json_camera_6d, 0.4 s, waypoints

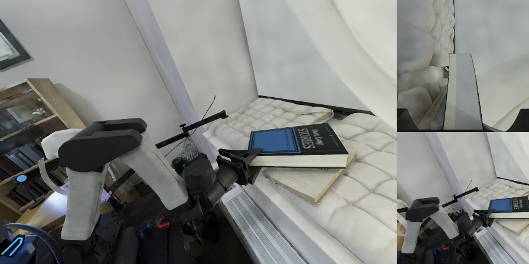R 180 75 429, 71 -53 47, -33 -84 -44, 43. Camera 446, -37 -82 -43
{"arm": {"position": [0.180, 0.075, 0.429], "rotation": [-0.619, -0.154, 0.770, -0.334, -0.835, -0.436], "gripper": 0.043}}

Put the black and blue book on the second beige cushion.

{"arm": {"position": [0.156, 0.044, 0.489], "rotation": [-0.891, 0.143, 0.432, -0.344, -0.833, -0.434], "gripper": 0.000}}
